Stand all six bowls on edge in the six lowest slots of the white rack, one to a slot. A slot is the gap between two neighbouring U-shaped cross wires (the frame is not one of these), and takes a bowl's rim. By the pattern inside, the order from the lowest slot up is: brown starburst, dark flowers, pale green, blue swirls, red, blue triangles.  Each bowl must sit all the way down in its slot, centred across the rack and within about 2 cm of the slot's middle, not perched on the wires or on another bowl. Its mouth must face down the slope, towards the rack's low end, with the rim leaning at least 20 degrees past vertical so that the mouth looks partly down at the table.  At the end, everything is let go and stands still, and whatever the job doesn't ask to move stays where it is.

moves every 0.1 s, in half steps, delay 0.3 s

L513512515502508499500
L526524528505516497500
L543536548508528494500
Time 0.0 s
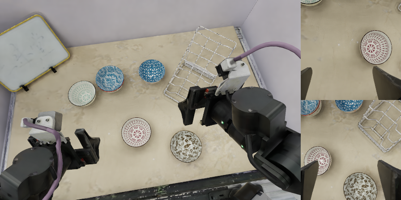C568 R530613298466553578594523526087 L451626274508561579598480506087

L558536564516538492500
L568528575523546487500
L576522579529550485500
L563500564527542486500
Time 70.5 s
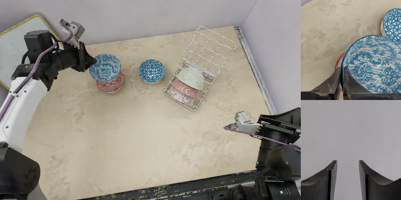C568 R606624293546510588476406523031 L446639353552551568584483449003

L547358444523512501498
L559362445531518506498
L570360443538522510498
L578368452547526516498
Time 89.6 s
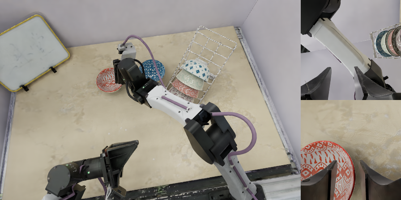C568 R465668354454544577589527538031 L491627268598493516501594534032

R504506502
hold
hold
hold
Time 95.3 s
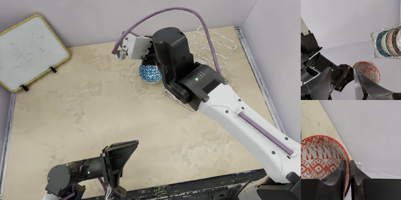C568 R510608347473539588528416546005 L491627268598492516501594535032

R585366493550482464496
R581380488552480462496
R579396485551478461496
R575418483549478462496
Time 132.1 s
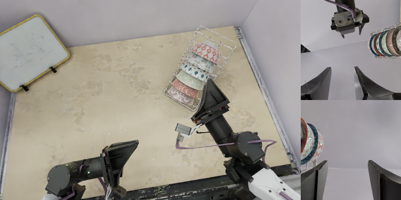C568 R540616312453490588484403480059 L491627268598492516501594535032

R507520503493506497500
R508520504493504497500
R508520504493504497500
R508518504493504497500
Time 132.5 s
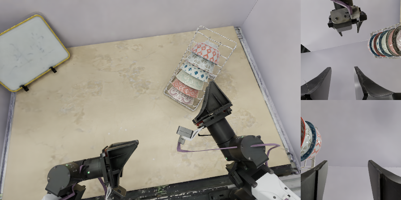C568 R541615310454489588484403480059 L491627268598492516501594535032

R508516504495504496500
R507510503
R507504503
R504502502
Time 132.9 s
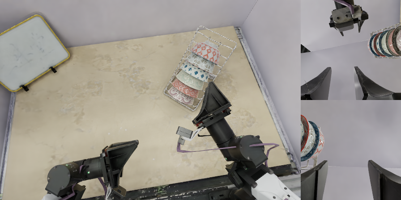C568 R541617310454492588482403482059 L491627268598492516501594535032

hold
hold
hold
hold
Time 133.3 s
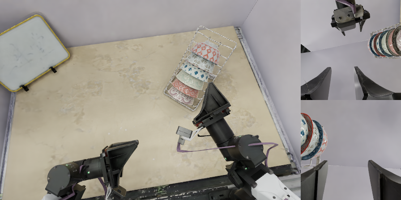C568 R541618310455493589482403483059 L491627268598492516501594535032

hold
hold
hold
hold
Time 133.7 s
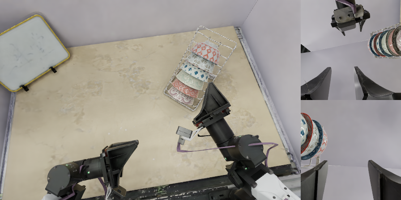C568 R541618310455493589481403483059 L491627268598492516501594535032

hold
hold
hold
hold
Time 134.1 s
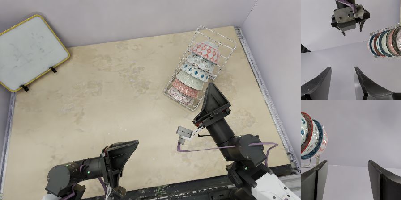C568 R541618310455493589481403483059 L491627268598492516501594535032

hold
hold
hold
hold
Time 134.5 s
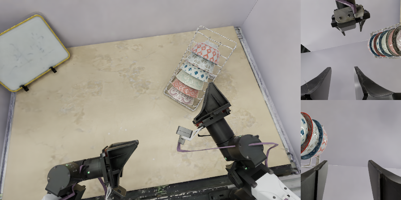C568 R541618310455493589481403483059 L491627268598492516501594535032

done
